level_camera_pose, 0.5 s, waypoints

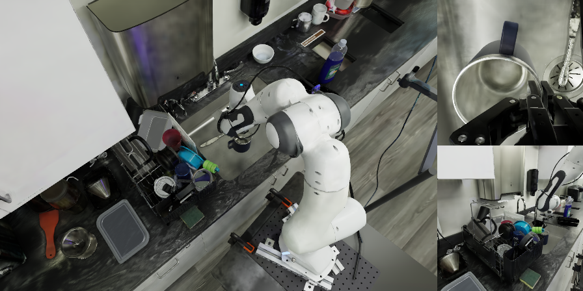R 81 1216 700, 1 100 1, -58 -1 81, 6. Camera 1251, 0 89 45, 100 1 0
R520804425501600501442499581006

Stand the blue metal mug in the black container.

R564783447500600500450500587000
